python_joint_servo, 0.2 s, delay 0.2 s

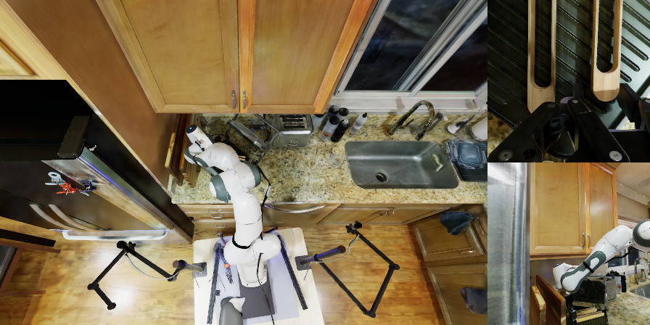R joints 3 35 18 -97 -25 118 -41, 611 156 109, -9 -24 -97, -96 29 2, 37. Camera -121 54 1436, 46 -6 -89, -14 -99 0
arm.servo_j([0.048, 0.609, 0.317, -1.691, -0.439, 2.067, -0.720])
arm.gripper.move(0.037)

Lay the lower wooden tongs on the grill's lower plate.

arm.servo_j([0.016, 0.421, 0.355, -1.787, -0.370, 1.986, -0.765])
arm.gripper.move(0.065)
